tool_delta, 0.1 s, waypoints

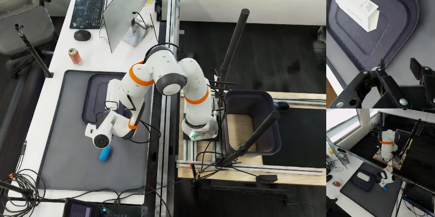R -335 1348 568, -17 81 56, 48 57 -67, 49. Camera 1454, 0 89 45, 100 0 0

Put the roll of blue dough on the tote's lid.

R472540458471482467510
